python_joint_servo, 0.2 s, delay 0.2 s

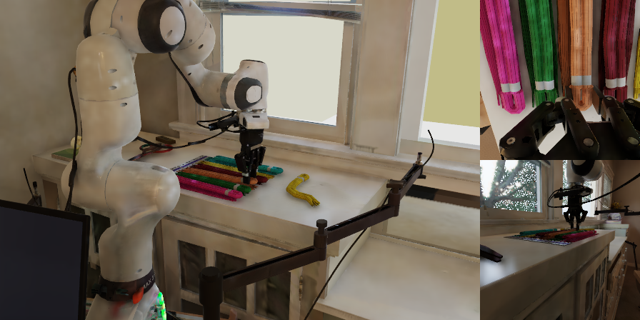R joints -3 -4 -17 -134 -1 128 90, 462 -166 28, -2 2 -100, 94 -33 -3, 30. Camera -790 -459 513, 92 24 -32, 25 -97 1
arm.servo_j([-0.058, -0.074, -0.289, -2.333, -0.011, 2.242, 1.579])
arm.gripper.move(0.030)

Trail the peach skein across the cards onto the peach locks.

arm.servo_j([-0.064, -0.091, -0.295, -2.370, -0.034, 2.293, 1.547])
arm.gripper.move(0.044)
